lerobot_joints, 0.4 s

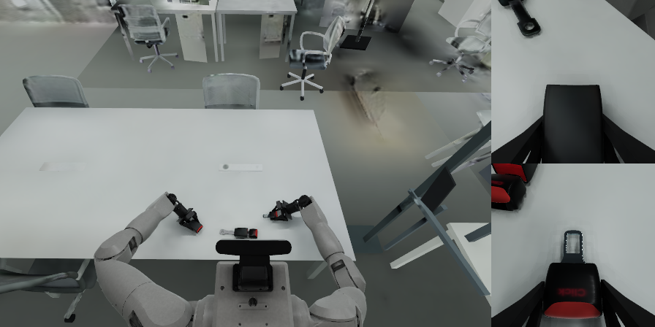R joints -22 -32 29 73 2 1 77, 580 -164 23, -6 76 -65, 100 8 1, 53. L joints 53 52 -82 -65 30 -35 85, 511 298 24, -45 -62 -64, -81 58 1, 51. Camera -43 25 1311, 62 -1 -79, 0 -100 1
{"right_j1.pos": -22.4, "right_j2.pos": -32.1, "right_j3.pos": 29.2, "right_j4.pos": 72.7, "right_j5.pos": 1.7, "right_j6.pos": 1.2, "right_j7.pos": 77.3, "right_grip.pos": 59, "left_j1.pos": 52.6, "left_j2.pos": 52.0, "left_j3.pos": -82.1, "left_j4.pos": -64.6, "left_j5.pos": 30.3, "left_j6.pos": -34.9, "left_j7.pos": 85.0, "left_grip.pos": 57}

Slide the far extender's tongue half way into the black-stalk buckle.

{"right_j1.pos": -22.4, "right_j2.pos": -29.8, "right_j3.pos": 30.1, "right_j4.pos": 76.3, "right_j5.pos": 3.3, "right_j6.pos": -5.1, "right_j7.pos": 74.3, "right_grip.pos": 39, "left_j1.pos": 52.7, "left_j2.pos": 51.2, "left_j3.pos": -81.2, "left_j4.pos": -69.1, "left_j5.pos": 30.0, "left_j6.pos": -23.7, "left_j7.pos": 75.8, "left_grip.pos": 39}
